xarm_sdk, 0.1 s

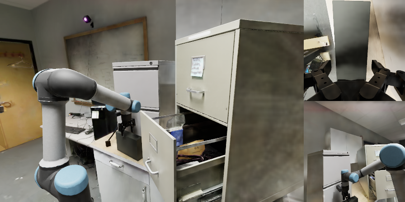R 513 159 166, 0 0 -100, 99 -15 0, 79. Camera -263 -572 650, 82 53 -23, 54 -84 -4
arm.set_servo_cartesian([513.3, 158.8, 166.4, 179.7, 0.0, 81.6])
arm.set_gripper_position(792)

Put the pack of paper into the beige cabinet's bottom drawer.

arm.set_servo_cartesian([511.9, 153.8, 150.1, 179.9, 0.0, 81.5])
arm.set_gripper_position(794)
